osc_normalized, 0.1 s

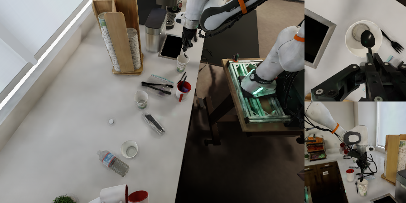R 481 -165 205, -1 0 -100, -20 98 0, 8. Camera 695 539 857, 0 -45 -89, -100 1 0

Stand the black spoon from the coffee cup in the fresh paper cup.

[-0.001, 0.002, -0.093, 0.000, 0.000, 0.000, 1.00]
